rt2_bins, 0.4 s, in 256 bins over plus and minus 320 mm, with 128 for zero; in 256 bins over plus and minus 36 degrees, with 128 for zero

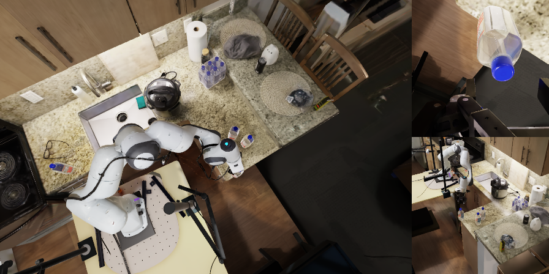R 666 -69 239, 17 -25 -95, 79 61 -2, 63. Camera 412 -154 1458, 13 27 -96, 90 -44 0

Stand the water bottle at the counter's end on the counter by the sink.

0 131 124 112 128 128 128 72
